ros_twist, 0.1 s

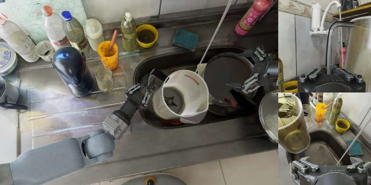R 464 -291 411, 42 50 -76, 84 -53 12, 103. L 500 -49 365, 69 -72 4, -72 -69 -3, 11. Camera 195 53 1112, 32 -5 -95, -16 -99 0

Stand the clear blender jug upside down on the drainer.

right_twist: {linear: {x: -0.011, y: -0.003, z: -0.049}, angular: {x: -0.12, y: 0.04, z: 0.24}}
right_gripper: {position: 0.103}
left_twist: {linear: {x: -0.053, y: 0.005, z: 0.041}, angular: {x: 0.03, y: -0.09, z: -0.25}}
left_gripper: {position: 0.000}
